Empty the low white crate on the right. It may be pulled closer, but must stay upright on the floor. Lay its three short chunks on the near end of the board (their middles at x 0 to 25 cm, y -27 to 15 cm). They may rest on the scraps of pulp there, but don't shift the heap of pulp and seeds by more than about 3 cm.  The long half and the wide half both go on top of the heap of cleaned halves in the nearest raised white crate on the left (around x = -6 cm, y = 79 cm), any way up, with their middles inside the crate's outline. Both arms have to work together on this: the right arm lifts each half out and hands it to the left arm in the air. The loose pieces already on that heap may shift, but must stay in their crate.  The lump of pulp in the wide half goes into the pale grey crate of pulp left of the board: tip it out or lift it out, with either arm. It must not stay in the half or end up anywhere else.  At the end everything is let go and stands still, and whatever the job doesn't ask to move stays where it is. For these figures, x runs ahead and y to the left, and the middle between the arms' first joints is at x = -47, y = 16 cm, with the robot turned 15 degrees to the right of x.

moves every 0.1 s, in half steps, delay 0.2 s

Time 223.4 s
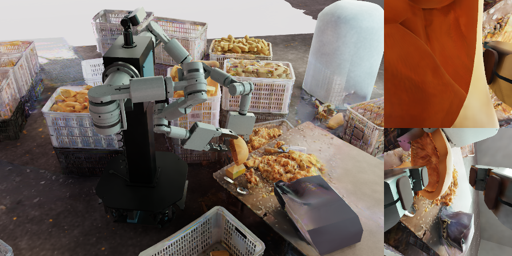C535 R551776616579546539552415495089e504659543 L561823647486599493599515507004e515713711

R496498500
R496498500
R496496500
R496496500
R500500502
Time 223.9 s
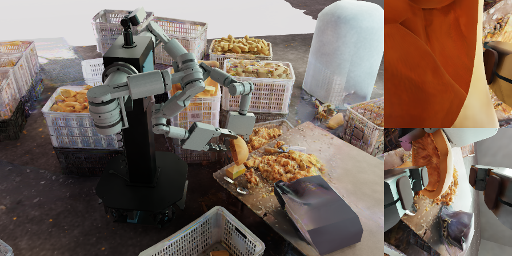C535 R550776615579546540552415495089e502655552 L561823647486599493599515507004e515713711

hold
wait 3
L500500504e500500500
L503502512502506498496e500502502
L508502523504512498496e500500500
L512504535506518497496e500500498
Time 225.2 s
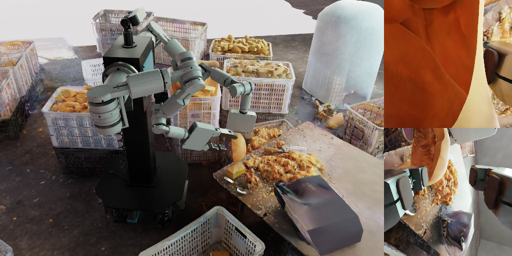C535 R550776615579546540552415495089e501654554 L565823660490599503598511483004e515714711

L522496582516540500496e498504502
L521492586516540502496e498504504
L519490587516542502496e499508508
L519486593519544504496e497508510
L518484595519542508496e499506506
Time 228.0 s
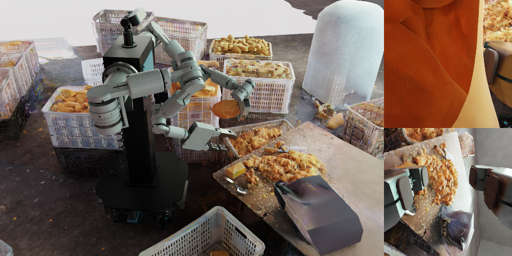C535 R550776615579546540552415495089e501654554 L578804735499580560517559421004e512720716

L523518506501480474496e485520493
L527518509501478470496e481524494
L527520511501474466496e479526494
L531518513500472462496e475528492
L532516515500472460496e473532493
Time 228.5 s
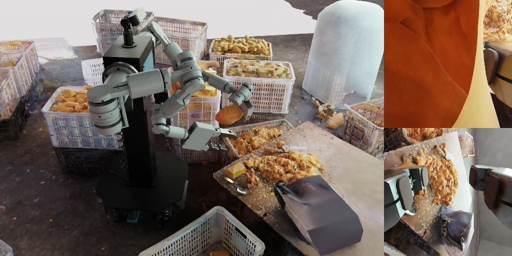C535 R550776615579546540552415495089e501654554 L586808738509578562548551429004e508726716

L530514517500470458496e469532493
L530514519497470454496e467534493
L528510523497470452496e463536494
L525506526497468452496e465532491
L520506524495470452496e465530491
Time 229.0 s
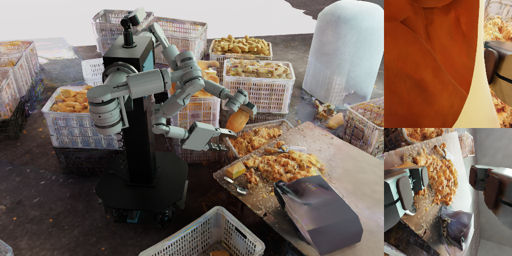C535 R550776615579546540552415495089e501654554 L595811743523571566582522448004e500734714

L522500524495472452496e461530492
L519496526495474452496e463528492
L515494525495476452496e459528492
L513492525495476454496e461526492
L508492523494480456496e461524492
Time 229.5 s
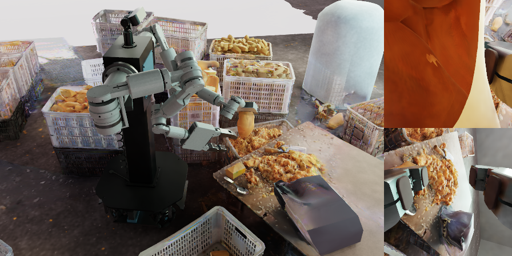C535 R550776615579546540552415495089e501654554 L601810750536560571593478471005e490742712

L506488520494482456496e459526494
L502488520494484458496e461522494
L504488516494488462496e463518494
L499490512495488466496e467516495
L499490510495490470496e471512495
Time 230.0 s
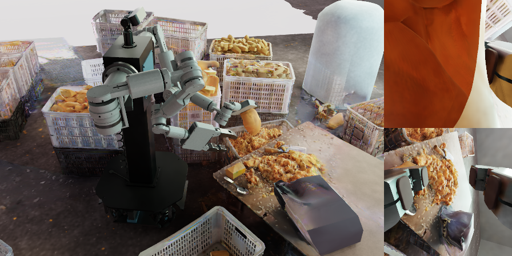C535 R550776615579546540552415495089e501654554 L604806755546548575580442488004e480748710

L501490508495494474496e472512497
L499492506496496478496e474512497
L496494504496496482496e480508498
L496494502497496488496e488506497
L500496500497498492496e494502499
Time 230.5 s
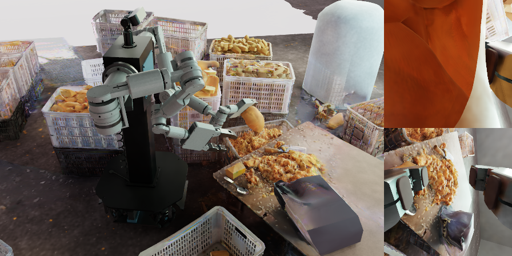C535 R550776615579546540552415495089e501654554 L603804758551540576566425494004e474751709

Le496502500
hold
hold
hold
hold
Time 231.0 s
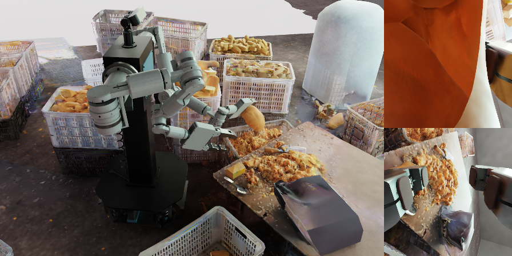C535 R550776615579546540552415495089e501654554 L603803758552539576564423496004e472752709

hold
hold
hold
hold
hold
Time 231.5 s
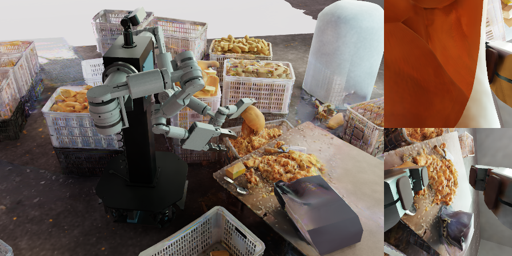C535 R550776615579546540552415495089e501654554 L603803758552539576564423496004e473751709

hold
L499498506500498502496e504498502
L500488518500494504496e520492504
L501472532501490508496e539482508
L498458544501486512496e557472510
L495446551500480516496e576460513
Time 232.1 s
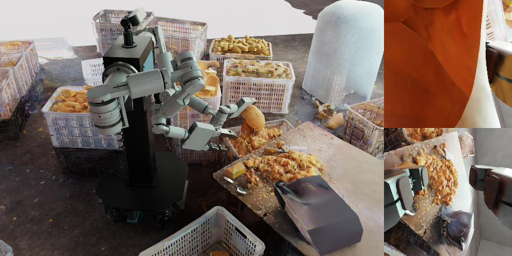C535 R550776615579546540552415495089e501654554 L603802761547541578567425499004e478749710

L487436554498478522496e590444515
L481424550497478526496e592436517
L470412545493476529496e597422520
L461402534489478533496e595410523
L450398523487482535496e587402523
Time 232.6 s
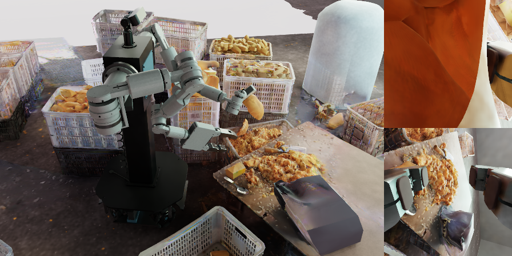C535 R550776615579546540552415495089e501654554 L596786774519551584581444516004e498734714

L441386514486482538496e583394524
L434380503482484538496e575386525
L431380493480488536496e561388524
L428376487479492534496e551392525
L430382483479494532496e538398522
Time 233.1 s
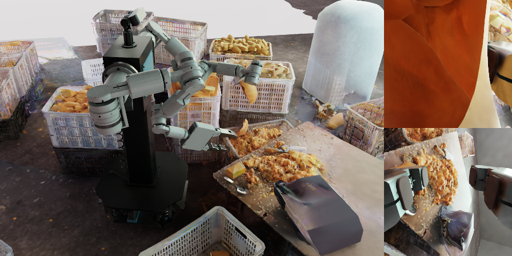C535 R550776615579546540552415495089e501654554 L578757776485565575591480536004e518708720

L436394484481496528496e530408519
L446408485484498524496e520426518
L459432488488500517496e511446513
L475458494493502509496e505472508
L492484499e502490504
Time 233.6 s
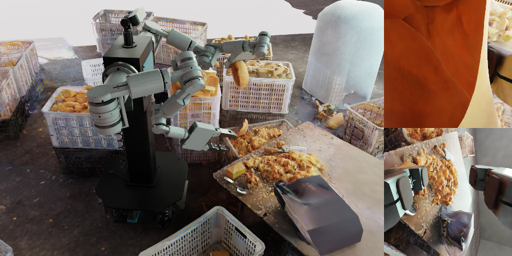C535 R550776615579546540552415495089e501654554 L561732772466569564591509540005e526687724

hold
hold
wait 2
L503500506e501496506
L510502521496502500496e502496522
L522502544492508499496e505496546
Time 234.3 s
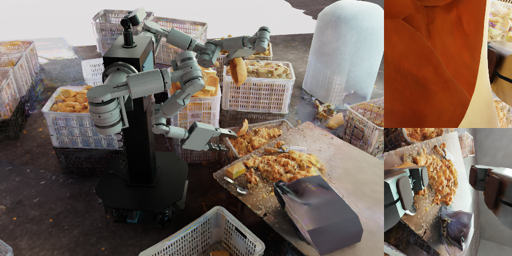C535 R550776615579546540552415495089e501654554 L561730772466570563592511538005e527685728

L532502563490512497496e503496568
L538500581490516497496e501494588
L537496593490520499496e496490601
L535492607492524499496e487486616
L529490612492528501496e477482627
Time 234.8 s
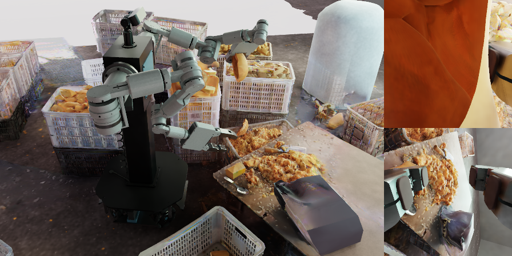C535 R550776615579546540552415495089e501654554 L569730789475576559596513525005e526682745

L518490615493532507496e467474632
L501492614493534511496e455470633
L483496608493536515496e443468630
L462504598494536519496e432464625
L440514586494534525496e425460616
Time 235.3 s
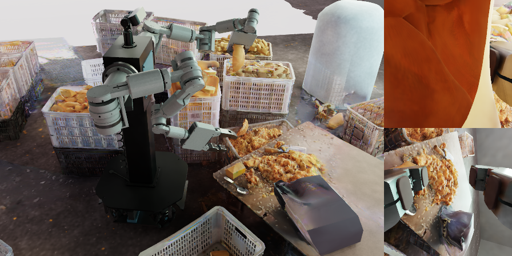C535 R550776615579546540552415495089e501654554 L573729817488580558598520492005e517676777

L419522576493532529496e420458604
L404528564489530529496e415460595
L395532551489526529496e416460581
L391534535489520529496e424464564
L392532527488516525496e429468551
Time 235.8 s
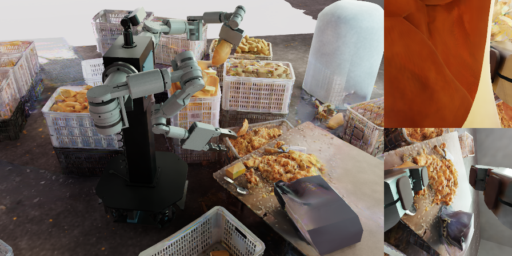C535 R550776615579546540552415495089e501654554 L552736834484582555583542462005e498666803

L407526515488512521496e440474538
L427518509492510517496e456480526
L458512504495504509496e475490515
L482504504e490496505
hold
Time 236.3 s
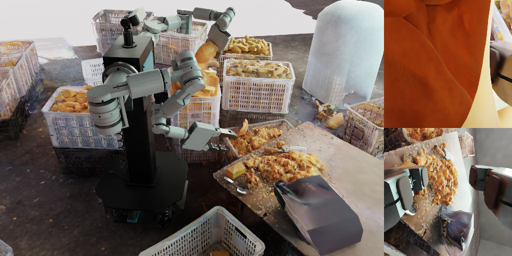C535 R550776615579546540552415495089e501654554 L531742837475584549570550449005e484660813

hold
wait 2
L500508498
L500516498
L498522500502502500496
L498526500e498536504
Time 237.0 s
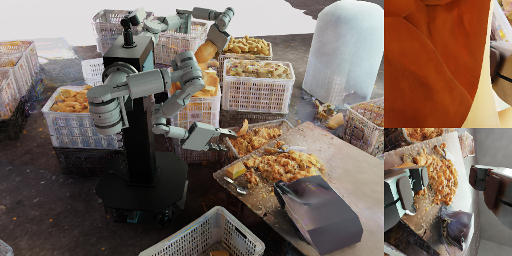C535 R550776615579546540552415495089e501654554 L531744837476584548570550449005e483660814

L498526500502502500496e500544504
L496530498502500500496
L498528498504500500496
L498526498
L498526500e496530502
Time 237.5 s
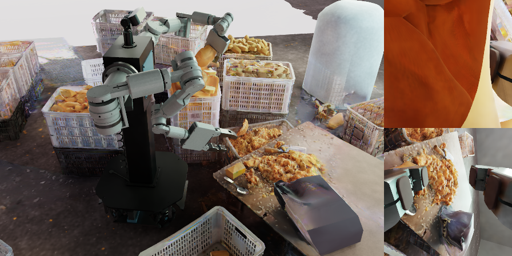C535 R550776615579546540552415495089e501654554 L531750837477583551570551450005e482666815

L498526500502500498496e494534503
L496526498
L496522498
L498510498502500500514
L500502496502500500505
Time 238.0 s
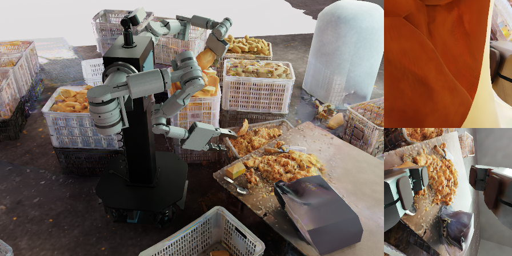C535 R550776615579546540552415495089e501654554 L530756837478582553569551449005e482671815

L502494496500498498516
L503492494500500500507
L503488492500500500531e510514495
L505486489500500500523e509514493
L507484487500500500536
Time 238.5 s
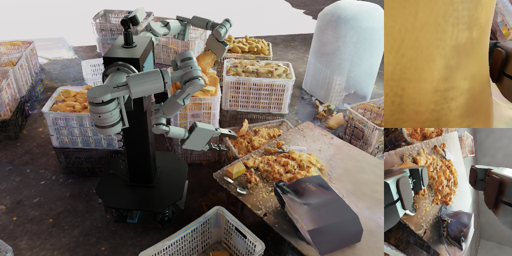C535 R550776615579546540552415495089e501654554 L530755836478582553570551450042e483671814

L507482487500500500534
L507480485500500498534
L506478483500500500523
L509478485500500500508
L509478485
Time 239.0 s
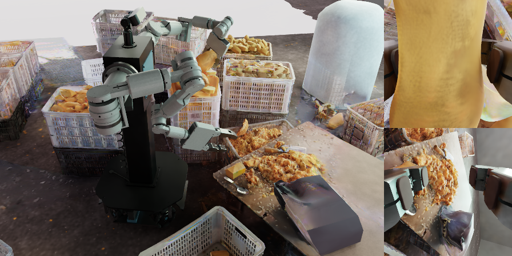C535 R550776615579546540552415495089e501654554 L531750833477581553569552450102e485673813

L505486491
L504496496
hold
hold
hold
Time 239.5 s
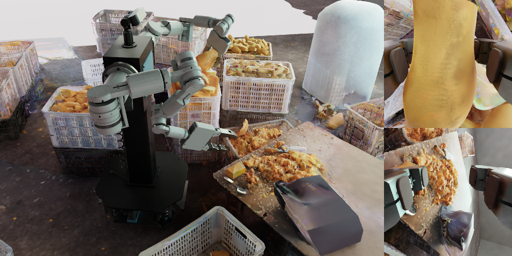C535 R550776615579546540552415495089e501654554 L533747831478582553569552450102e488673811

hold
L503496494
L507490489
L511488487
L511488485
L511490485
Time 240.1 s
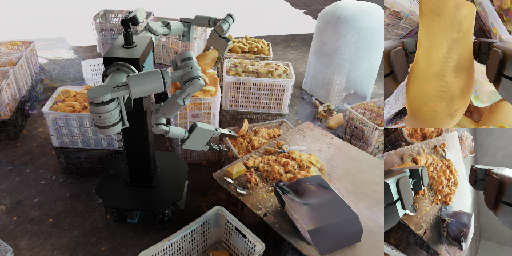C535 R550776615579546540552415495089e501654554 L534745829478582553570552450102e490673810

L511490485
L511488485e517514486
L511488485e519516484
L511490485
L511490485
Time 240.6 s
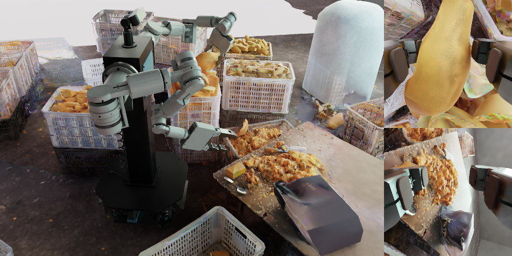C535 R550776615579546540552415495089e501654554 L536742825478582553570551450102e494674807

L509484485
L507478485
L507476485
L508478483e518510482
L508478483e520512480
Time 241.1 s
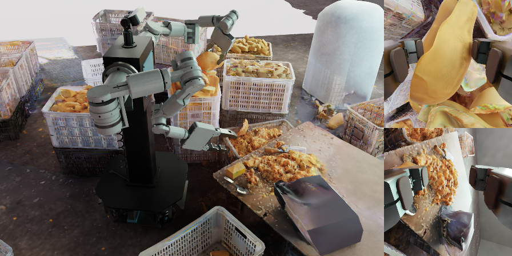C535 R550776615579546540552415495089e501654554 L538738822478582553569552450101e498675803

L508482483
L507478485
L507478485
L508478483
L509478485
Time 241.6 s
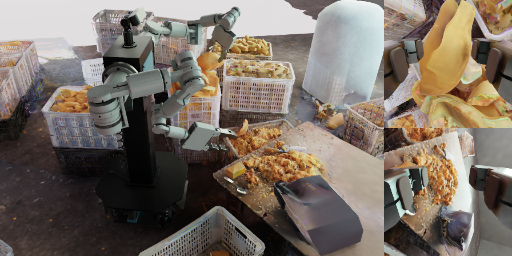C535 R550776615579546540552415495089e501654554 L540732818477582553569552450102e502675799

L505486491
L502496498
hold
hold
L511498493500500496500e504502496
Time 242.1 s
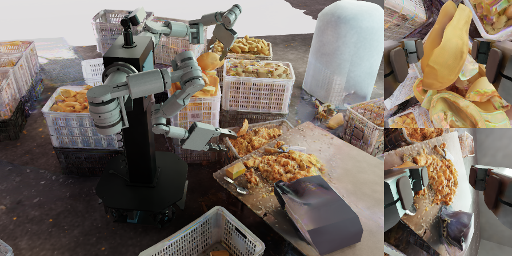C535 R550776615579546540552415495089e501654554 L541729816478582553570551450102e505674796

L542492474497502486500e514508482
L579482448493502473500e527518467
L611470423488502461500e539524448
L627458401483500451500e547528431
L629446385477496446500e550532419
L620440377471492447500e551532404
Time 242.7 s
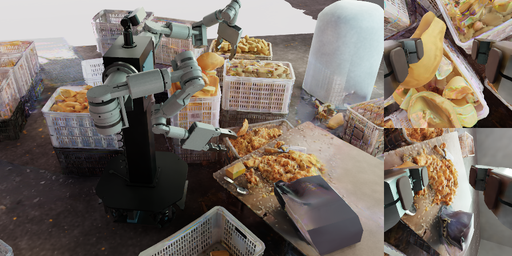C535 R550776615579546540552415495089e501654554 L563723801502588547580526447102e511678786

L604438377465486449500e548530395
L583444381459482454500e541528389
L561454391456480460500e533526388
L541470403459478470500e524522395
L524484417462480478500e517516404
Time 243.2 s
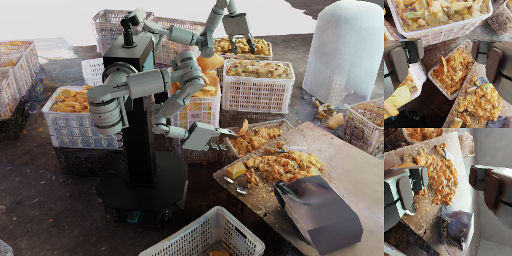C535 R550776615579546540552415495089e501654554 L588708771538590521588472461102e522686761

L511496433466482485500e510512419
L505502449473486493500e504506439
L503502470483492496500e502502462
L501500488e501500486
hold
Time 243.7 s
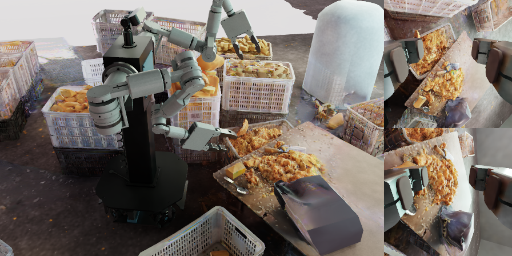C535 R550776615579546540552415495089e501654554 L591706756548588504587453485102e525689742

hold
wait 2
L506512499500500502500e500504496
L523546492499496506500e496522482
L541594486497490512500e490546463
L547646483498486518500e482566443
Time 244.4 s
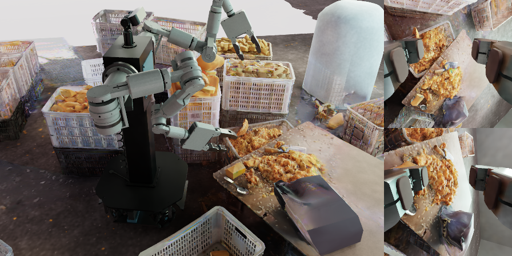C535 R550776615579546540552415495089e501654554 L594709755547588503588454487102e524693737

L543690486502486524500e471580431
L527728487511488529500e460586424
L501752488519494532500e450590419
L475758486523502532500e439586418
L454744480523510530500e436576424
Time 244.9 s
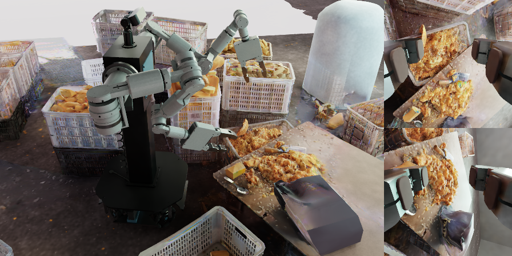C535 R550776615579546540552415495089e501654554 L604759753527595515596473495102e516710722

L443720474523516528500e437562432
L440688468520518524500e442550441
L448640467516518519500e453536456
L466582477509512511500e471522473
L485532491502506504500e487508489
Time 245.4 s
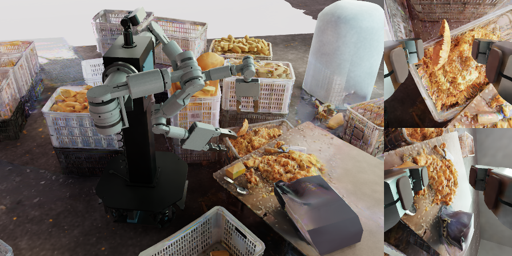C535 R550776615579546540552415495089e501654554 L592812748509594533598498480102e503725706

L496506498
hold
hold
hold
L502508502500500500494
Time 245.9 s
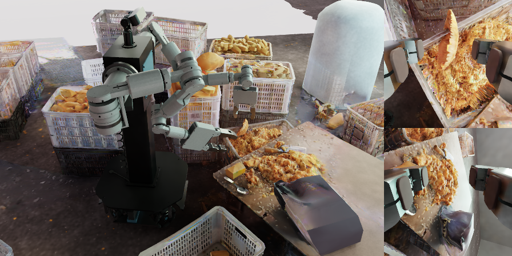C535 R550776615579546540552415495089e501654554 L590816746508594534597500477102e500728704

L504516502500500500494
L504522504500500500496
L504526504e504516536
L504526504e504518542
L503524512502500502495
L505524508500500500492
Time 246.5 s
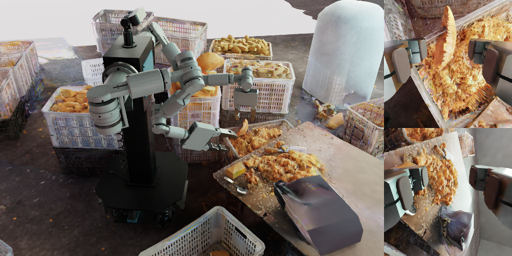C535 R550776615579546540552415495089e501654554 L591821747509594533597499477086e500729707

L507526505
L504526504500500500496e505508530
L502526504500498502494e505508534
L505524512
L505524510502500500496
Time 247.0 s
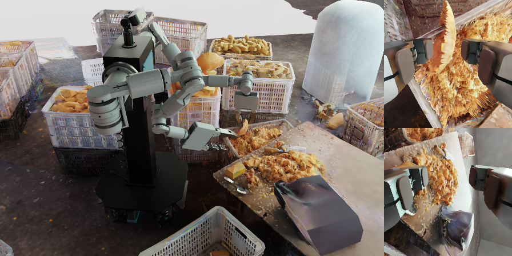C535 R550776615579546540552415495089e501654554 L592828748508594533598500478074e501731713

L503526508500500500492
L503526506e500508524
L501524508e501510526
L503524512502502500495
L501526510502500500493
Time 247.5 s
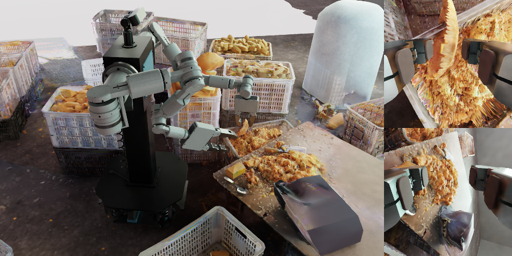C535 R550776615579546540552415495089e501654554 L594834750508594533598500478063e502731718

L501526508
L501524508
L501524508500500500495e502504522
L501522508e502504522
L501518512500502500506
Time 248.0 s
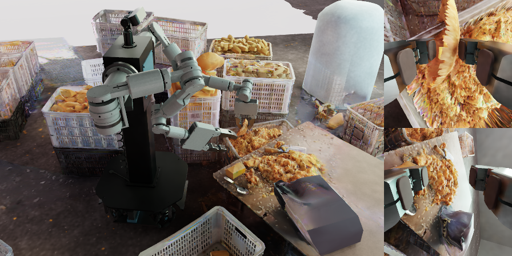C535 R550776615579546540552415495089e501654554 L594841751508594534598499478045e503732720

L500512504500500500474
L500504502500500500474
L498502500500500500484
L500500500500500500486
L500500500500500500488
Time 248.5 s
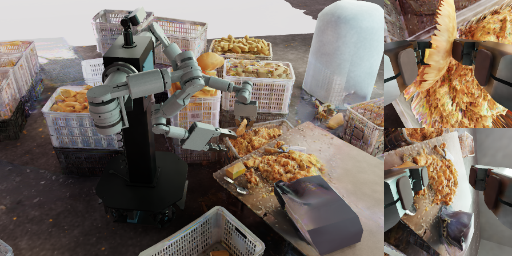C535 R550776615579546540552415495089e501654554 L594844752508594534597500478018e503732723

L500500500500500500495
Le502500516
Le504500518
L502490502
L501480494
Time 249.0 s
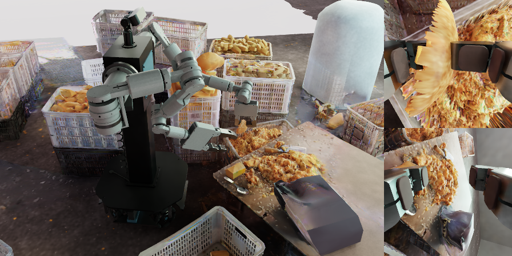C535 R550776615579546540552415495089e501654554 L594844752508594534597499477000e503732724

L501476490
L501476490
L501476490
L501476490
L501476490
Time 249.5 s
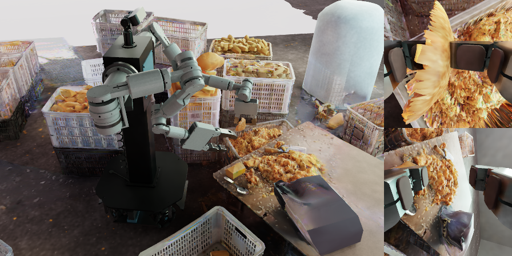C535 R550776615579546540552415495089e501654554 L594839751508594534597500478000e503732724

L503476490e506498516
L501486492e506498518
L502494500
hold
hold
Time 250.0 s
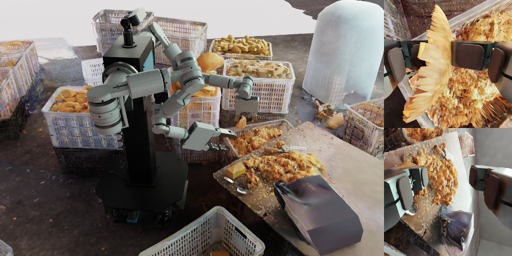C535 R550776615579546540552415495089e501654554 L594835750508594534597500478000e504732724

L500502496
L500502496
hold
hold
hold
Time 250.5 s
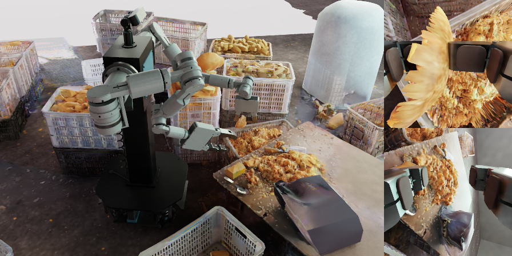C535 R550776615579546540552415495089e501654554 L594835750508594534597500477000e504732725

hold
hold
hold
hold
hold
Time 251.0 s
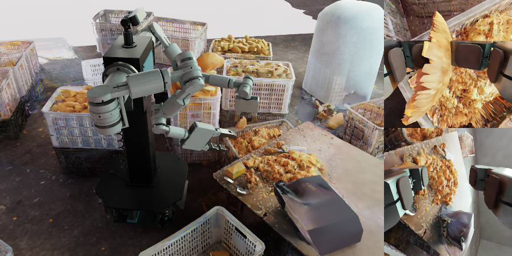C535 R550776615579546540552415495089e501654554 L594835750508594534597500477000e504732725

hold
hold
hold
hold
hold
